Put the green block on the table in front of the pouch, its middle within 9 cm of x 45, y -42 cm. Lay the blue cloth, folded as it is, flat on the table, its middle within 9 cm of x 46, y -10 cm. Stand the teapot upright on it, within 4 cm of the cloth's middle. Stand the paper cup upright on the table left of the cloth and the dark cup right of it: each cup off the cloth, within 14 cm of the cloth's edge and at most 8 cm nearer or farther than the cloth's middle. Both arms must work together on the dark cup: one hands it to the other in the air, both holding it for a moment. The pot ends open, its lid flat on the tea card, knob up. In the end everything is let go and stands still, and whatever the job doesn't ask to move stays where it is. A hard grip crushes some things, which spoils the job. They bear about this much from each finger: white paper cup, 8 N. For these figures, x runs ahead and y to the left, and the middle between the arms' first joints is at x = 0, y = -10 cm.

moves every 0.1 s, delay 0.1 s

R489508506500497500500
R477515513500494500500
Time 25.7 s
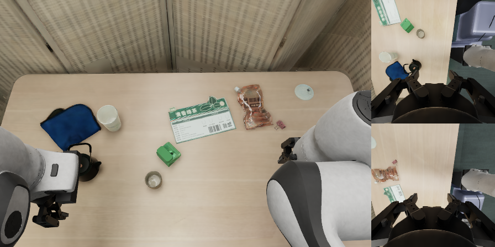C566 R552657283499600496505496400085e559570169 L426658276499600497506497400085e434570160

R468522518500491500500
R461528521500490500500
R459531522499489501500
R460531521499490501500
R460531522498490502500
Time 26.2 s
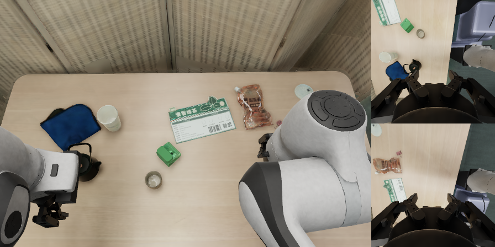C566 R542664289501600498515498401085e559567176 L426658276499600497506497400085e434570160

R460530523498489502500
R460528524499489502500
R460528525499489502500
R459529525498489501500
R459528524498489501500
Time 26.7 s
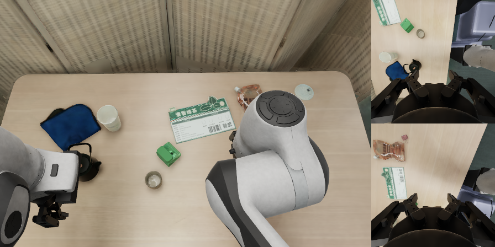C566 R528673295501600499528499404085e557564190 L426658276499600497506497400085e434570160

R459529525498489502500
R459530526498489502500
R460530525499489502500
R459530525499489501500
R459531525499488501500
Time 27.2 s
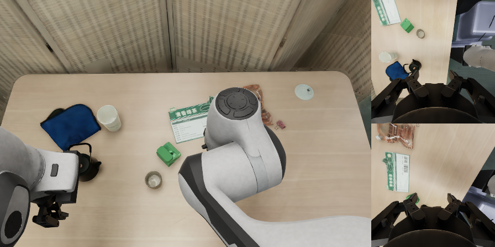C566 R514682303501600500540499408085e553563205 L426658276499600497506497400085e434570160

R460530525499488500500
R461531526499488500500
R462531527499488500500
R463531527499488499500
R462532527500488499500
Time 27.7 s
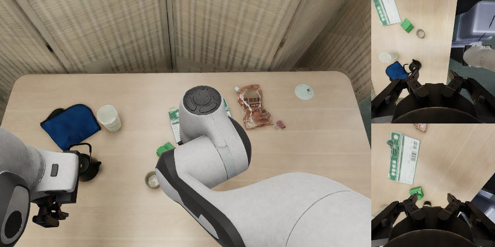C566 R500691309499600499551500414085e547565220 L426658276499600497506497400085e434570160

R462532527500488499500
R463531526500488500500
R472525521500491500500
R476522519500492500500
R480519517500493499500
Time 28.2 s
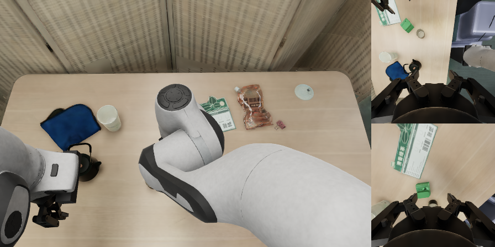C566 R487699316499600500561500420085e541570234 L426658276499600497506497400085e434570160

R481517515500493499500
R483516513500493499500
R485515511500494499500
R487513510500495499500
R489512509500495500500
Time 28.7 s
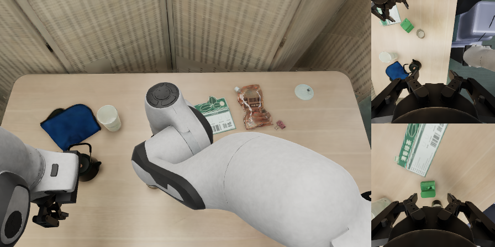C566 R482703319500600500565500424085e538574240 L426658276499600497506497400085e434570160

R490511508500495500500
R490511508500495500500
R490511508500496499500
R492510506500497499500
R494509505500497499500
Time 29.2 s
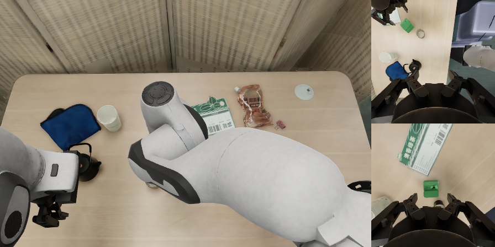C566 R479705321499600500567500426085e537576242 L426658276499600497506497400085e434570160

R497507504
R498506503
R498506503
R498506502
R498505502
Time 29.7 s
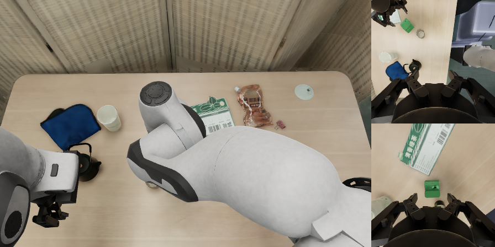C566 R478706322500600500568500427085e536576243 L426658276499600497506497400085e434570160

R499504501
R499502501
hold
hold
hold
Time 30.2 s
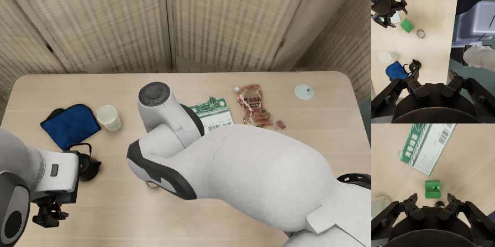C566 R478707322500600500569499427085e536578245 L426658276499600497506497400085e434570160

hold
R501514499
R501526499
R501535499
R502530500
R502527500
R502522501
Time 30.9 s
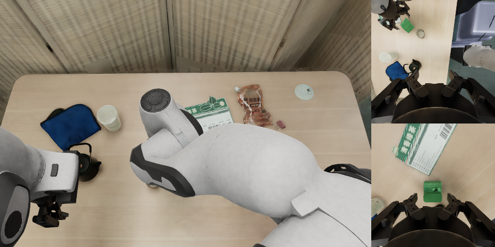C566 R478715322500600499570499429085e534581248 L426658276499600497506497400085e434570160

R501518502
R501516502
R501513502
R501511503
R501510503
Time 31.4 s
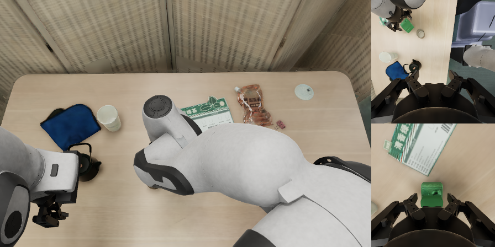C566 R478721321500600499571499429085e533583252 L426658276499600497506497400085e434570160

R501510503
R500511503
R500510503
R500507503
R501504503
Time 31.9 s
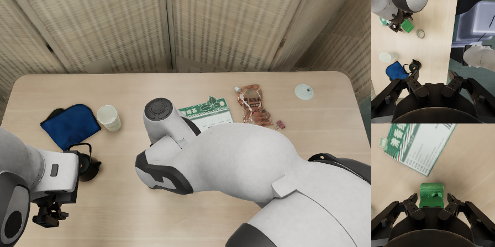C566 R478725321500600499571499429085e532585253 L426658276499600497506497400085e434570160

R501502503
R501501503
R501501502
hold
R500501501501500500460
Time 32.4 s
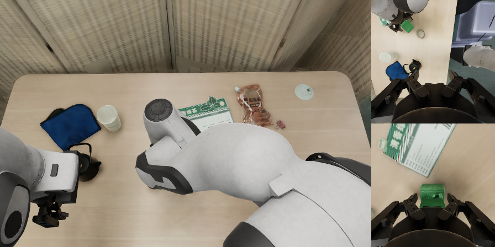C566 R478725322500600500569499428085e532586253 L426658276499600497506497400085e434570160

R500501500500500500460
R500500500500500500460
R500500500500500500460
R500500500500499500460
R501500499500499500460
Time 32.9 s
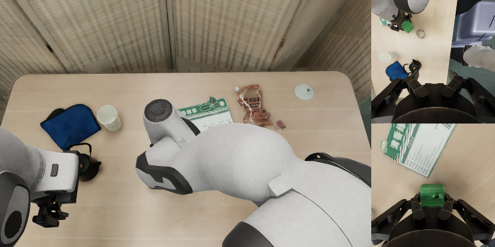C566 R478726322500600500569500428060e531586253 L426658276499600497506497400085e434570160

R501500499500499500460
R501500499500500500460
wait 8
R501489499
R501479499
R504460499
R508443497
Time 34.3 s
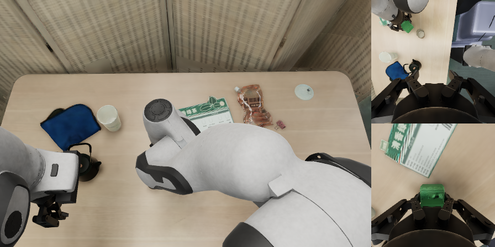C566 R478724323500600501569500428060e532585253 L426658276499600497506497400085e434570160

R523445492
R536455487
R545468483497499501490
R550481480496499501490
R550488480496499501490
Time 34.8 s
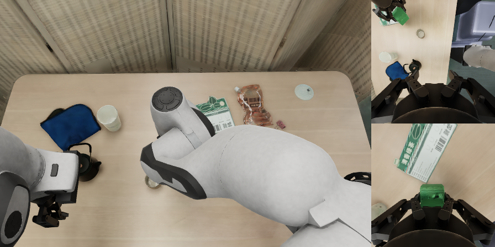C566 R487711324501600503569501428060e538577245 L426658276499600497506497400085e434570160

R549491480497499502490
R533492484498500502490
R532492486
R534492487
R540492487
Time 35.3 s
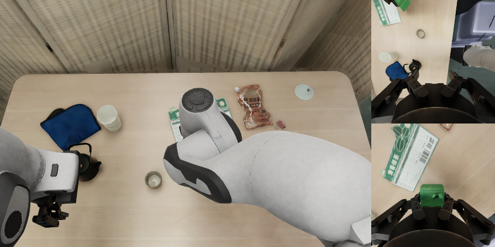C566 R504710321502600501569499428060e544573240 L426658276499600497506497400085e434570160

R531492489
R534491489
R535491489
R540492488
R531492490
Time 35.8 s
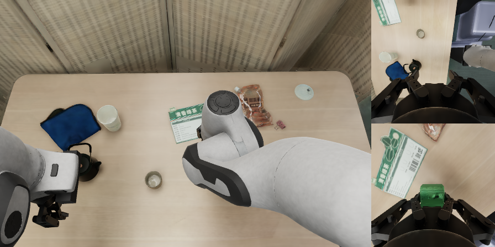C566 R518710319502600500569498428060e547571237 L426658276499600497506497400085e434570160

R533492490
R534492489
R540492489
R530493491
R532493490
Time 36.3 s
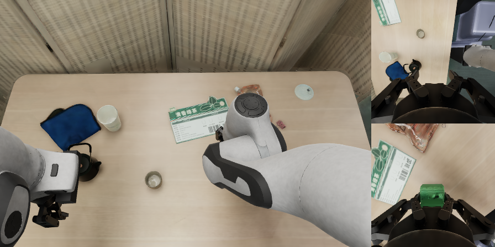C566 R532710317502600500569498427060e551569233 L426658276499600497506497400085e434570160

R533493490
R539493489
R530493491
R532493491
R533494491
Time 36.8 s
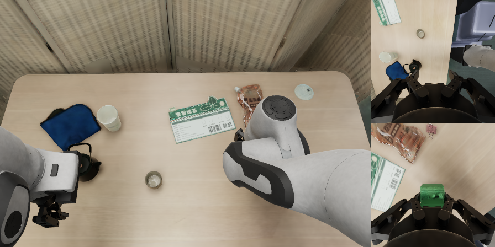C566 R546710315502600500569498427060e554568231 L426658276499600497506497400085e434570160

R539495490
R529495492
R529503492
R527510493
R528516493
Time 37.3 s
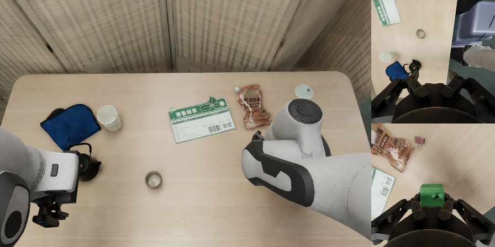C566 R560710313502600500569498427060e557567230 L426658276499600497506497400085e434570160

R522514495
R514519497
R506521500
R502522501
R501521501
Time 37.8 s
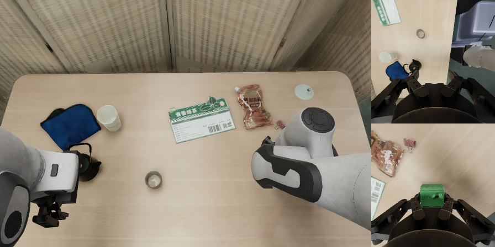C566 R567716311502600500569499428060e559569234 L426658276499600497506497400085e434570160

R501517502
R501514503
R501511504
R501510504
R501510505
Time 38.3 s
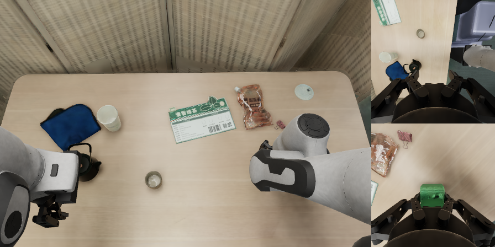C566 R567722310502600500569499428060e560571239 L426658276499600497506497400085e434570160

R501511505
R501508505
R501506505
R501503506
R501501506
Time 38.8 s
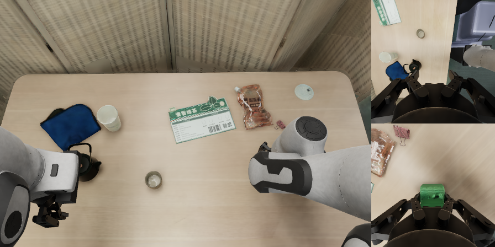C566 R567725310502600500569499428060e560572241 L426658276499600497506497400085e434570160

R501500506
R501500506
R501501505
R500501503
R499501501
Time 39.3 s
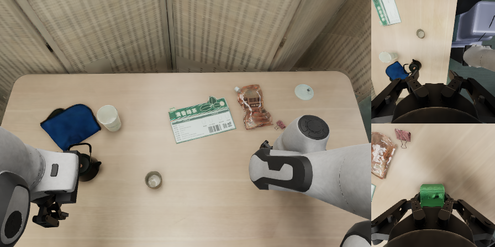C566 R568725312501600501569500428060e560573242 L426658276499600497506497400085e434570160

R498501500
R498500499
R499499499
hold
hold
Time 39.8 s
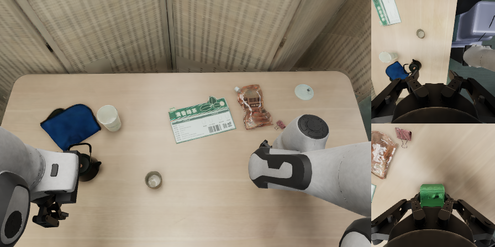C566 R567726312500600500569500428060e560573243 L426658276499600497506497400085e434570160

hold
hold
hold
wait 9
R500499499500500500525 L507511504502497494500
R500500499500500500525 L514522507503494487500
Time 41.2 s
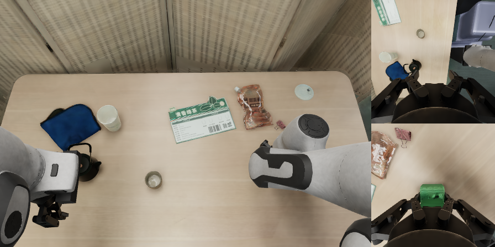C566 R567725312500600500569500428060e560573243 L426658276499600497506497400085e433570160

R500500499500500500525 L520533510505491481500
R500500499500500500519 L522541511505491478500
R500492499500500500511 L524544511505491477500
R500484499 L525544511505491477500
R498469499 L524542511505491479500
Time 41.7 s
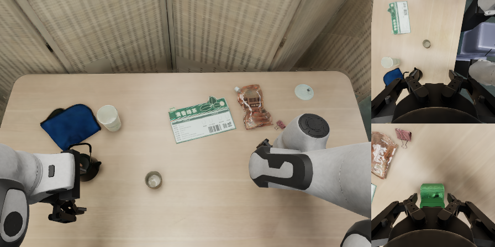C566 R567725312500600500569500428085e560572241 L433668280522597506517502402085e430569163

R497458499 L523540511505492480500
R497460498 L517532509504494485500
R492458497501495500500 L516531509504494485500
R488458496501491500500 L517531510504494484500
R488466495500490500500 L515528508504495487500
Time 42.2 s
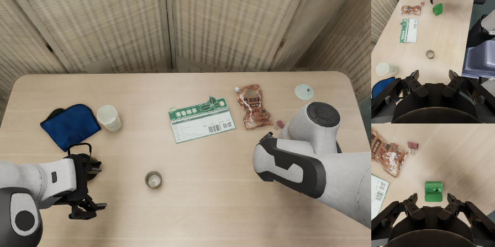C566 R567711313500600500571500429085e559568231 L440679284543589516528504404085e424566171

R484465495500485500500 L515533508504494486500
R481464495500480500500 L517536510504492484500
R476462495500476500500 L519542512505491482500
R472460497501474500500 L520548512504491482500
R470459498501474500500 L518550513504492484500
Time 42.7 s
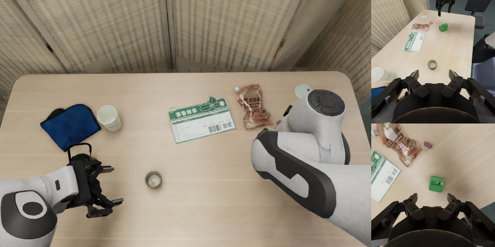C566 R562699312500600499583500444085e557564220 L447687287560576527538503407085e417565182

R472461499501475500500 L515547516504493487500
R479470500501481500500 L510536517503495491500
R487483500501489501500 L507532518502498497500
R494494501500494501500 L507528516
R497500501 L508525514
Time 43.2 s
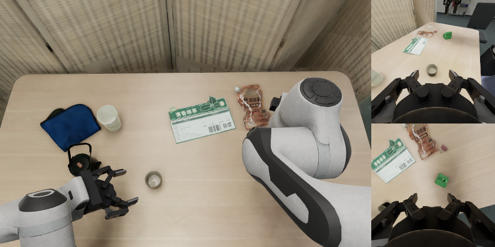C566 R553685311501600501595500469085e556563208 L454701290570561537547499412085e424564206

R498503501 L509523511
R498503502 L508521509
R498503502 L507518508
R498503502 L507517507
R498503502 L507515506
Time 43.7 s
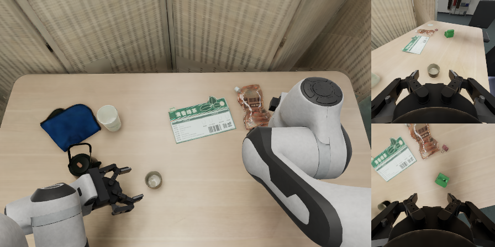C566 R553685310500600500596500471085e556563207 L457706293570561537547500412085e431565216

R499502502 L508515506
R500502502 L508514505
R501501503 L506512504
R501500503 L505510503
R500500503 L503508503
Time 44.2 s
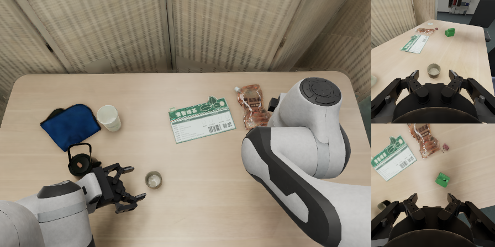C566 R552685310500600500596500471085e556563208 L458709294569562537547500412085e434567220

L503506503
L503506502
L504505502
L503505501
L502504501
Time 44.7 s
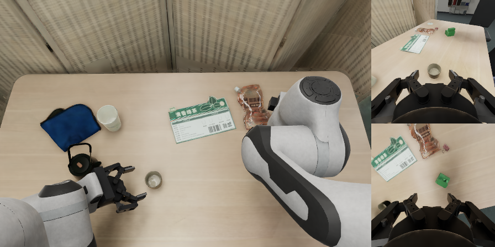C566 R552685311500600500596500471085e556563209 L458710295570562537547500412085e435567222

L501503501
hold
hold
hold
hold
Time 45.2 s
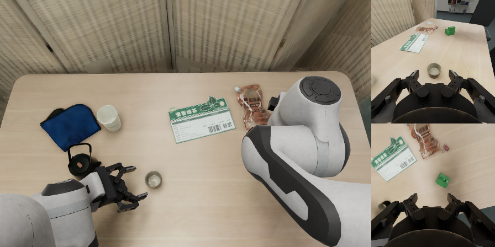C566 R552685311500600500596500471085e556563209 L459711295569562537546500411085e437568224

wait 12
L507510502
L512519505
L515527505
L511528504
L508529505498502502500
L507527506
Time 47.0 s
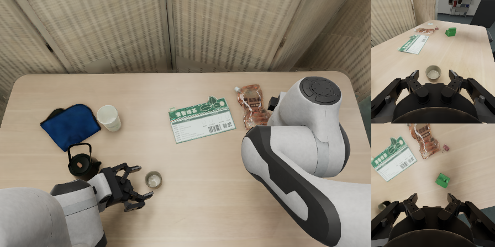C566 R552685311500600500596500471085e556563209 L463714296570560538548500412085e441570228

L506525507
L506524506
L504520504
L504519504
L504518504
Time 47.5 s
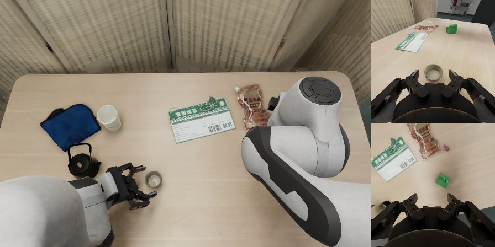C566 R552685311500600500596500471085e556563209 L466720298570561538547500412085e446574233

L504517504
L504518503
L503516503
L502514502
L501511502
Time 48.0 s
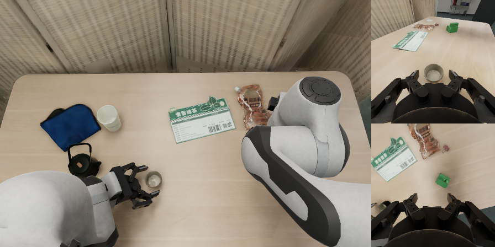C566 R552685311500600500596500471085e556563209 L467723298570561537547500412085e448576236

L500509501
L500509501
L500508501
L500508501
L500506501
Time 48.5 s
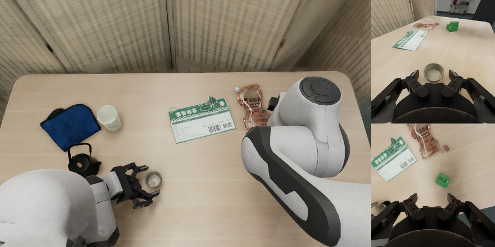C566 R552685311500600500596500471085e556563209 L467724299570561537547500412085e449577237

L500504500
hold
hold
hold
L500498500
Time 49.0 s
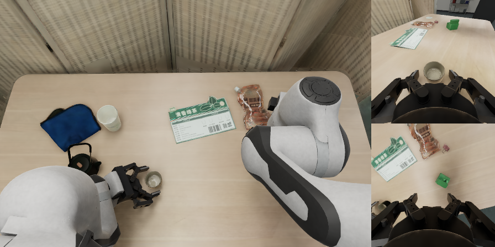C566 R552685311500600500596500471085e556563209 L467726299570562536546500411085e450578239

L500498500
L500498500
L500498500
L500498500
L500498500
L500498500
L500498500
L500498500
L500498500
L500498500
L500498500
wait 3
L499500499500499500460
L499500498500499500460
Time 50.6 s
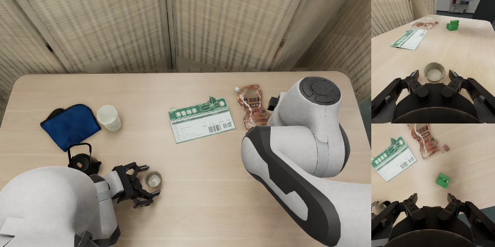C566 R552685311500600500596500471085e556563209 L467725299570562537546500411083e450578239

L499500498500500500460
L499500498500500500460
L499500498500500500460
L499500499500500500460
L499500499500500500460
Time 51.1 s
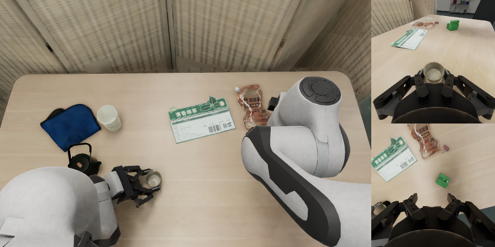C566 R552685311500600500596500471085e556563209 L467725299570562537547500412053e450578239

L499500500500500500460
L499500500500500500460
hold
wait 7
R485499499500494500460 L500491500
R470499498500488500460 L500482500
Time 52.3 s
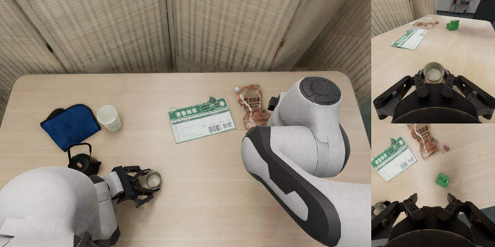C566 R552685311500600500596500471083e556563208 L467725299570562537547500412053e450577238

R466499497500486500460 L500478500
R460499497500483500462 L507468500
R459499496500482500470 L513460499
R461499497500482501479 L518457499
R461499497500482501488 L529459499
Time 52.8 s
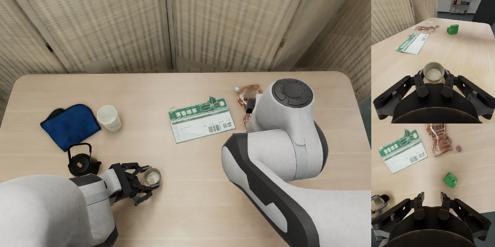C566 R539685310501600500599499487043e554563208 L468717300569561538547502412053e445573232

R462499498499482501500 L538464498
R461499499499481501500 L545469498497501500490
R470499501499486502500 L536480497497501501490
R469499502499486502500 L537483500
R467499503499485502500 L539485503498498501490
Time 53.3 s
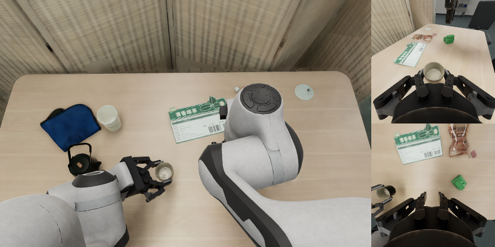C566 R527685307501600501600499506035e553563207 L479705301571560537545502411053e440567220

R462500503499483502500 L545483506498498501490
R468501503498486502500 L538487506498499501490
R463502503498485501500 L526492506497499501490
R462503503498484501500 L513496505498498501490
R461503504498483501500 L506499505498498501490
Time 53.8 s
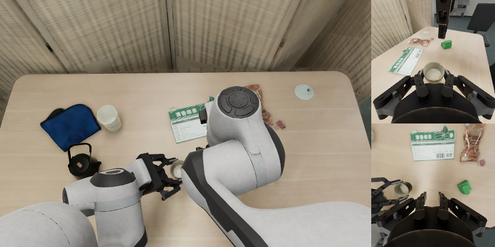C566 R516684306501600502598499522035e551563208 L490700301571560536545501411053e441566217

R470503504498487501500 L505500504498498501490
R474503505497489501500 L506500504498498501490
R477503505497489501500 L506500504
R478503505497490501500 L506500503
R479503504497491501500 L504501501
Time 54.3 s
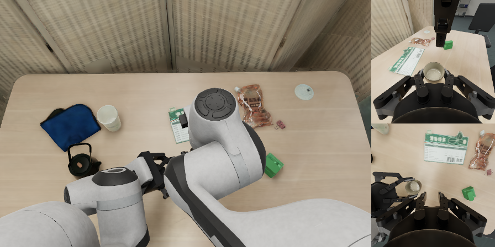C566 R507684305500600502594499535035e550563210 L491700302570561537546500411053e441566217

R481503503497492501500 L501502501
R483503503497492500500 L500503500
R484503503497492500500 L499503501
R484502503497493500500 L499503500
R485502503497493500500 L499502500
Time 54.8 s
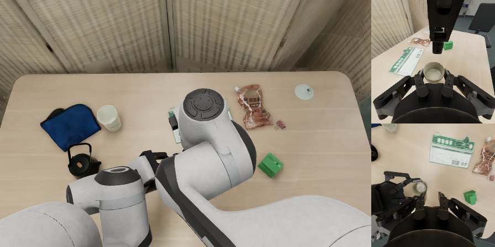C566 R502684305500600502591499542035e549563211 L492700302570561537547500412053e442566217

R488502503497494500500
R492503503497495500500
R494503502497496500500
R495503502497497500500
R495502502497497500500
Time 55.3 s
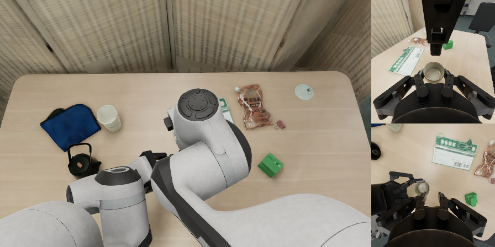C566 R499684305500600502590499544035e549563212 L492700302570562537547500412053e442566217

R495502502497497500500
R496502502497498500500
R497502502
R499501502
hold
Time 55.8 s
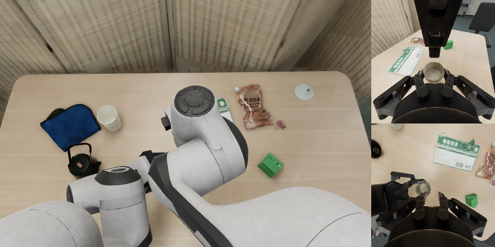C566 R498684306500600500589500547035e548564214 L492700302570562537547500412053e442566217

hold
hold
hold
hold
hold
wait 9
